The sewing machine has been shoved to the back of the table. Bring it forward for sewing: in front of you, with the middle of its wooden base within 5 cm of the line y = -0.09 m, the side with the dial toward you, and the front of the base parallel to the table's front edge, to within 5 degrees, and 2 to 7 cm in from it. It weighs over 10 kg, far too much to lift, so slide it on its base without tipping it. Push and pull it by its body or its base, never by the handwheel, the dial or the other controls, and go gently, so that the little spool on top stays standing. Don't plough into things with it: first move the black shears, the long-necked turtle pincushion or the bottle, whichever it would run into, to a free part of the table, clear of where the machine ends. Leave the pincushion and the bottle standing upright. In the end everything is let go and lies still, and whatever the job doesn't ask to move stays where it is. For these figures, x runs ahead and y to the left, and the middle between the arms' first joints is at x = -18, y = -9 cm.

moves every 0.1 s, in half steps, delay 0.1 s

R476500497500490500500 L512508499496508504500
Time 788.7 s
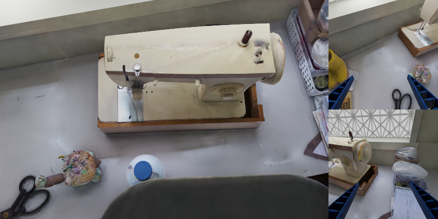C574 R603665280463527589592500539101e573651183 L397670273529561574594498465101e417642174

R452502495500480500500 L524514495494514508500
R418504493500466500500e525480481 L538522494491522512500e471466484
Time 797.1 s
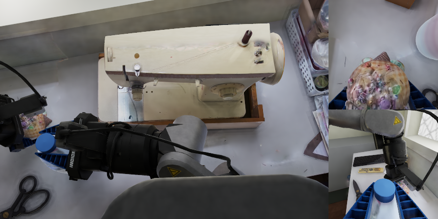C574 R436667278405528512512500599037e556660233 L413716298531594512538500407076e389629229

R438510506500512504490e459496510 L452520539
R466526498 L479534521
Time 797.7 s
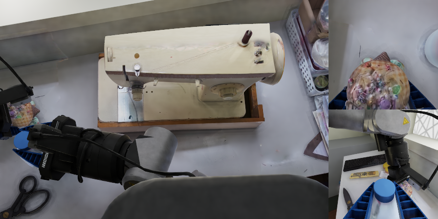C574 R426673280406527519520500598037e549660233 L405722305531594513537500407076e393632237

R498504498 L500510500
hold
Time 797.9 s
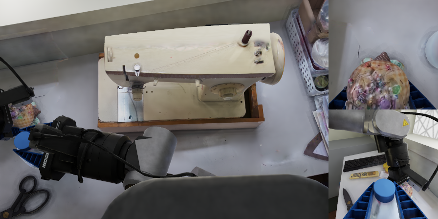C574 R425674280405526519520500598037e551659237 L405724305531594513537500407076e394633237

hold
hold
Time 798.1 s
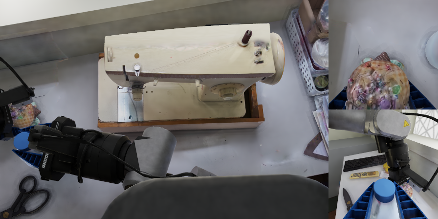C574 R425674280405526519520500598037e551659237 L405724305531594513537500407076e394633237

R500500500500500500537 L500500500500500500526
R500500500500500500537 L500500500500500500526
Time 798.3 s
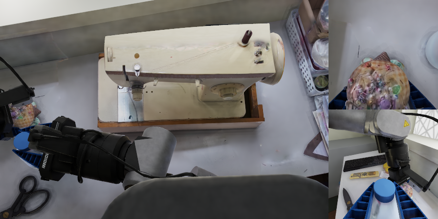C574 R425674280405526519520500598039e551659238 L405724305531594513537500407078e394633237

R500500500500500500532 L500500500500500500520
R500500500500500500512
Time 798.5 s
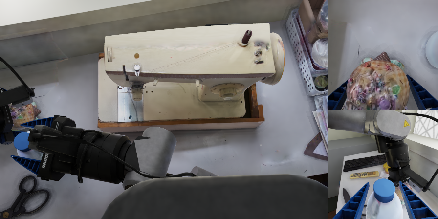C574 R425674280405526519520500598066e551659238 L405724305531594513537500407098e394633237

hold
hold
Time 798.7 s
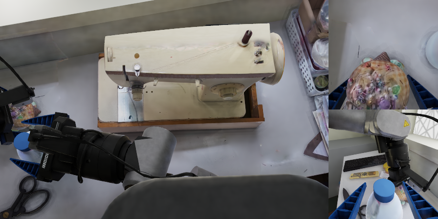C574 R425674280405526519520500598072e551659238 L405724305531594513537500407099e394633237

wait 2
R532492494 L492478498
R565482486 L486458495
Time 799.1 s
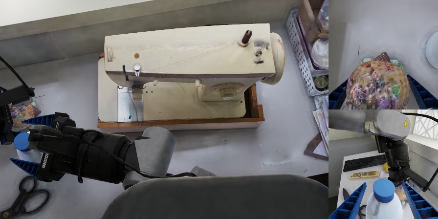C574 R426673279405526519520500598072e553659237 L405723305531594513537500407099e394632237

R595482485 L474436493
R607484486500498498500e605490488 L473426488
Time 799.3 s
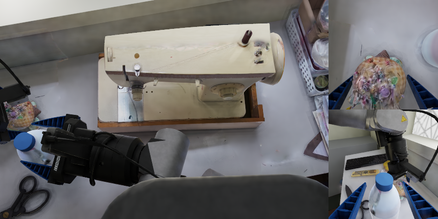C574 R434671278405526519520500598072e559660236 L404718304532594513537500407099e391630236

R629508493500496492500 L474420491
R640524500503496488500 L480420493
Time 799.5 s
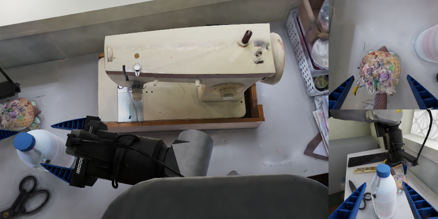C574 R445671276405527518518500598072e571658235 L401710303532594513537500407099e388626234

R648536506505496484500 L508428506502516500500
R648534504505496484500 L533436518504530502500e490456528
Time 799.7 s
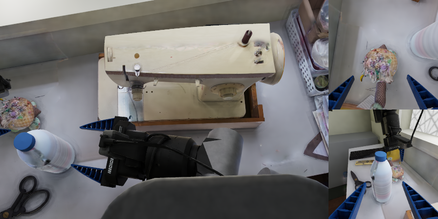C574 R460674277406531517517498599072e585653236 L400703303532594512535500406099e386622233

R648536506507496484500e622406501 L560444533504536502491e500460544
R648538502505494484500e606396496 L566452538504540504491
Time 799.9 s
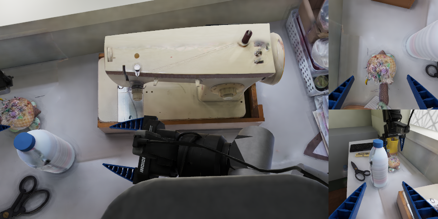C574 R474677277408535516515495599072e598644237 L405697305533594510524501403098e386619236

R644538504503496486500 L578454540506542502489
R592526505501498490500 L549472525504524500493
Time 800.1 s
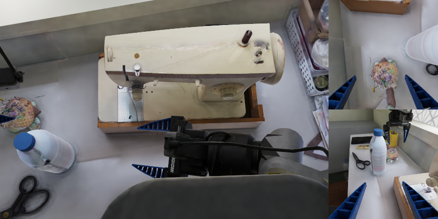C574 R488680277409539514512492599072e607635236 L412692309533594506510503401091e387617241

R600528506501500490500 L549472525502524500500e512476539
R626530503503496488500 L560464529502534502494e521470555
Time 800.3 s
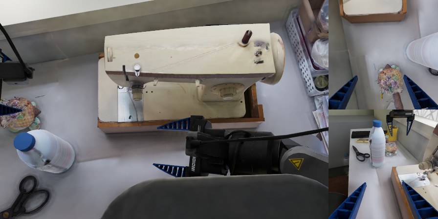C574 R498683278410542513511491599072e612629233 L417689311533594504501504400086e389616245

R650542507501498484500 L574450544506540504494
R650540509503498484500 L578454540506540502491
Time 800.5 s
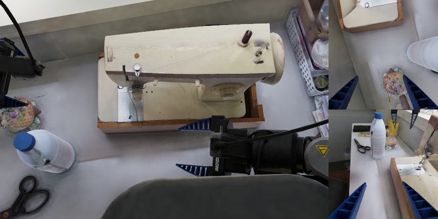C574 R511686278412546512508489599072e616625227 L423685315532595501487505401083e391613251

R650540509503498486500 L580454541506540502494
R643540522501498486500e505492474 L578454540504540502491e550466567
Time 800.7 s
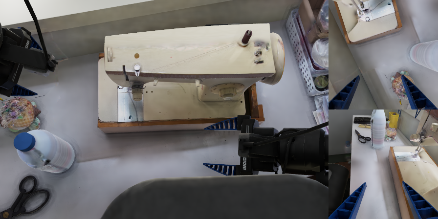C574 R526690279414550511506487599072e618622223 L431681318531595498473507404078e396612258

R634542538501498484500e496508496 L580452543504540502493e554450567
R617540559505498486500 L576452542506538502491
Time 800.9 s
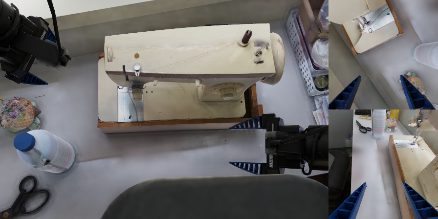C574 R541694281417555510503487599072e619621221 L439677322531595494459508409072e401609264

R606540568505496488500 L576454540506538502494
R594538577505496488500 L566460534504534502493
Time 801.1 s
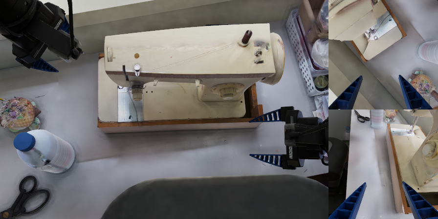C574 R553699286420559510501486599072e617623224 L447672327529595492447509416067e408604271

R588538579505496488500 L556464529504528502495
R563528562504498492500 L533478520502518502500
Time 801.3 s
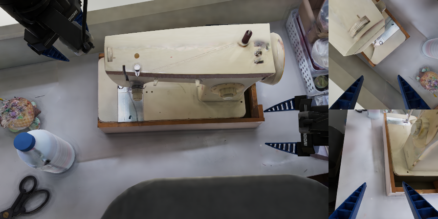C574 R560702292422561509499485599072e616625228 L453669329528596490439510422064e413600275

R541518546502500496500 L519486511502510502500
R517508521 L506494504
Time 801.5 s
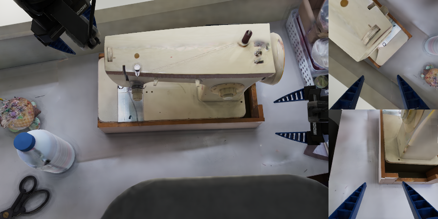C574 R568705298424564510498483599072e613627235 L457666331527596489433511427062e418597277

R502502508 L504498500e506488502
R494500498 Le504490502
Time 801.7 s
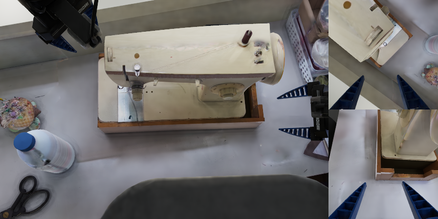C574 R571706301424565510498483598072e611628238 L458666332526596489432511428062e419596278

R496500498 L496500502
hold
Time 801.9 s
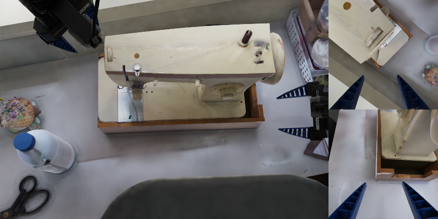C574 R571707301424564510498483598072e611628238 L458666332526596489432510428062e419595278

hold
hold
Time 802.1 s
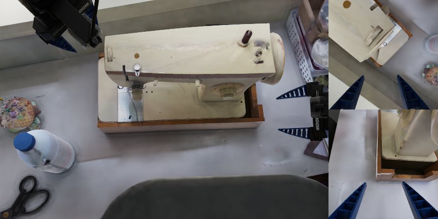C574 R570707301424564509498483598072e611628238 L458666332526596490432510428062e419595278

hold
R476518505 L522508493
R453534509500498500500 L545514487
R445538509 L551518483
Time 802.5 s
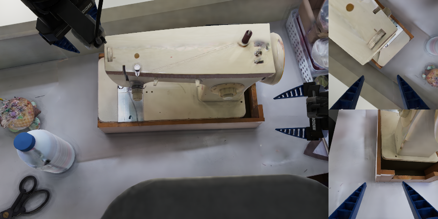C574 R568709301424564509497483598072e610630239 L461666331526596490432511427062e420595278

R455534509 L545518485
R464530506 L537514488e514486505
